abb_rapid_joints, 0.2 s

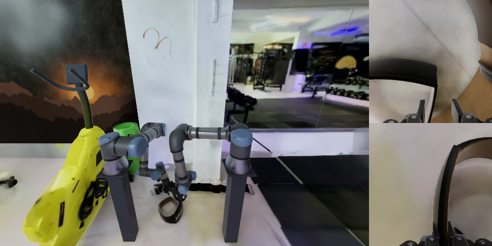R joints -18 -186 -93 1 105 -95, 193 -1 112, -29 -4 -96, 24 96 -11, 13. L joints -100 -189 -99 10 71 -58, 314 107 109, -20 -30 -93, 76 -65 5, 36. Camera -740 -78 1212, 94 2 -34, 2 -100 -2
T_ROB_R: MoveAbsJ [-18.4,-185.8,-93.2,1.3,105.2,-94.8], vmax, fine, tool0;
T_ROB_R: g_MoveTo 12.5;
T_ROB_L: MoveAbsJ [-100.1,-188.9,-99.5,9.5,70.8,-57.8], vmax, fine, tool0;
T_ROB_L: g_MoveTo 36.4;

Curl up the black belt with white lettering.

T_ROB_R: g_MoveTo 0.4;
T_ROB_L: MoveAbsJ [-100.0,-187.5,-100.9,13.0,73.9,-69.3], vmax, fine, tool0;
T_ROB_L: g_MoveTo 40.7;
